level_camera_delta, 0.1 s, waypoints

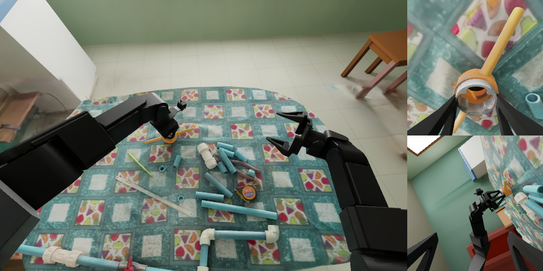R 213 490 314, -88 7 47, -19 85 -49, 88. L -157 604 369, 3 100 3, 68 0 -73, 47. Base. Camera 654, -2 86 50, 100 3 0

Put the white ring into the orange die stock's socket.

R500500500500500500499 L500500500501500499461 B500500499
